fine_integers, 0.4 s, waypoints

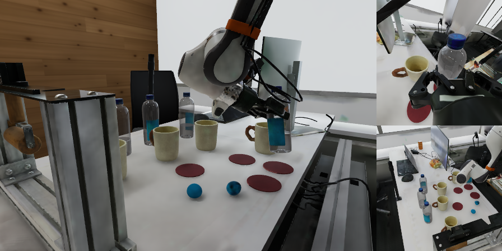R 347 -281 159, -60 -67 -45, -80 54 25, 66. Camera 169 416 303, 59 -77 -25, -79 -61 0
34703,-28115,15884,10993,-17306,3475,6626

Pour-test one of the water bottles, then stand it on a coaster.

32724,-25606,13910,9956,-18480,6062,4472
